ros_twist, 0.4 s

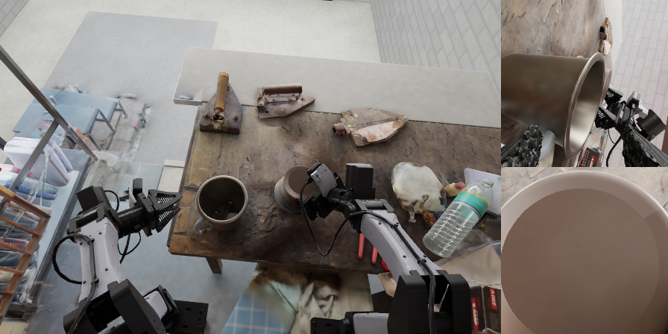R 355 -120 108, 46 52 -71, 75 -66 0, 93. L 252 239 180, 61 -70 -37, 30 -23 93, 55. Camera -24 36 894, 49 3 -87, 10 -99 2

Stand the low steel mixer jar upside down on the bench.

right_twist: {linear: {x: -0.002, y: 0.001, z: -0.004}, angular: {x: 0.01, y: 0.01, z: 0.00}}
right_gripper: {position: 0.074}
left_twist: {linear: {x: 0.000, y: 0.000, z: 0.000}, angular: {x: 0.00, y: 0.00, z: 0.00}}
left_gripper: {position: 0.054}
